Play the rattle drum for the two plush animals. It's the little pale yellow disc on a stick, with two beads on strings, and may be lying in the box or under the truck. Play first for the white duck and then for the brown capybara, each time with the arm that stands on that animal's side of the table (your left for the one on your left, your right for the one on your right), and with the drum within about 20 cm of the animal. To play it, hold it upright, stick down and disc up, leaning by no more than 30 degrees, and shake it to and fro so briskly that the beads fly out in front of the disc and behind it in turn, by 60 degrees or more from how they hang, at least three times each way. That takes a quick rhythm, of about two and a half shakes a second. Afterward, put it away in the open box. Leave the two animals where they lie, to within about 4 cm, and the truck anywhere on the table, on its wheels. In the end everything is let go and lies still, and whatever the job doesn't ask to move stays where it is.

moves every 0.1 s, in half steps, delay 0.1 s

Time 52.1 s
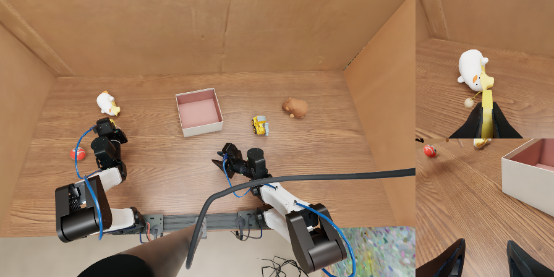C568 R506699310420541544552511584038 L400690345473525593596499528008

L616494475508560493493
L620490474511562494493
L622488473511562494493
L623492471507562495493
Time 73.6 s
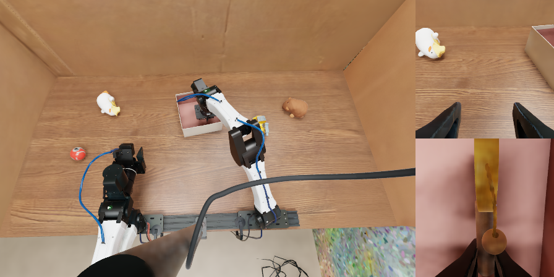C568 R495716367497598519598499520012 L429686315497540592600502503048

R453528487
R462532490
R483526495499504498517
R495494510506506500517
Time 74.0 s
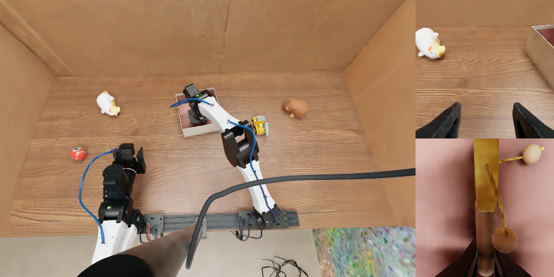C568 R488721363496599515597500523014 L429686315497540592600502503048

R498490511506506500513
R505490513508508497500
R505490513508506497500
R507490513508506497500
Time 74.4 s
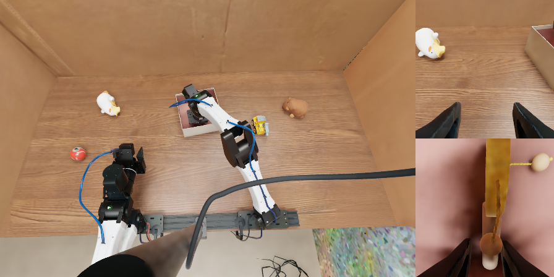C568 R487721363495599515597501523027 L429686315497540592600502503048

R506476511508506497500
R506460511508506497500
R506424506508506497500
R503388509510506499500
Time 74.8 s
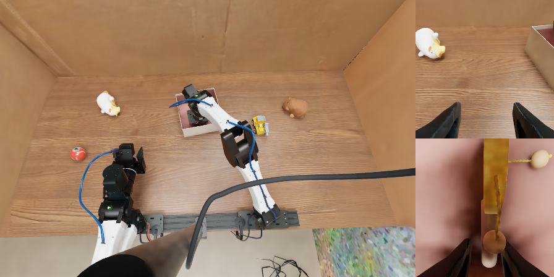C568 R489721360498600510597500523027 L429686315497540592600502503048

R495346521518506504500
R489320527524504506500
R489356527524504508500
R487376528532506512500
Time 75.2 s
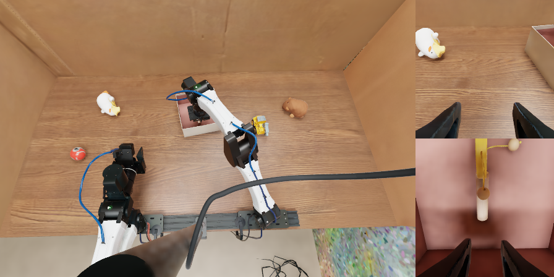C568 R489706359499600508597499522027 L429686315497540592600502503048

R495390515529508511500
R497394514527508511500
R497390516529508511500
R497398516527506510500
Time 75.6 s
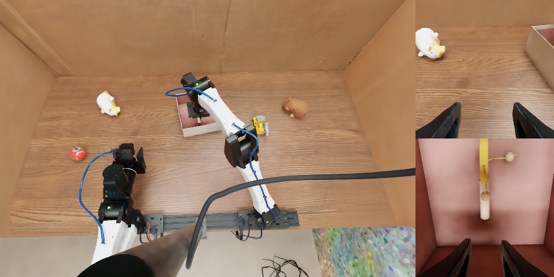C568 R489701360497599512598500520027 L429686315497540592600502503048

R499410515524504508500
R499414515524504506500
R498414513524504506500
R498420513522504507500
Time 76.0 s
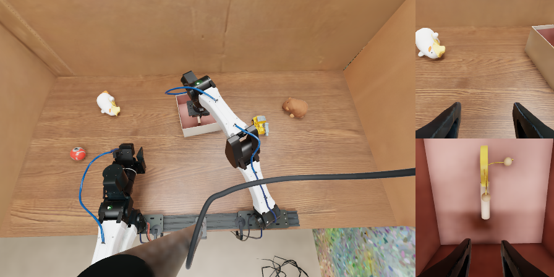C568 R489698361497599514598501519027 L429686315497540592600502503048

R497432510519502506500
R498458505512502504500
R498484501
R499504496
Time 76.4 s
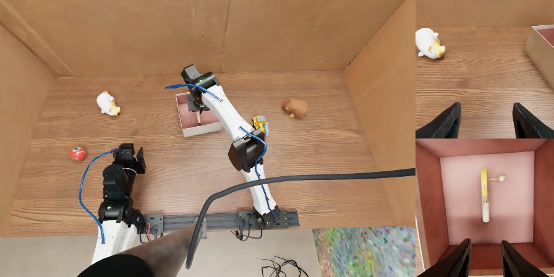C568 R489689363494597523598502518027 L429686315497540592600502503048

R499510496
R499508498
R498504501
R498504501
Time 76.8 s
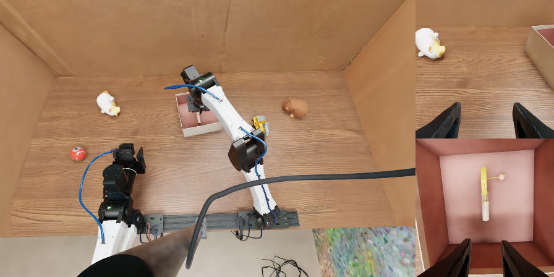C568 R489689362494597523598502518027 L429686315497540592600502503048

hold
hold
hold
hold
hold
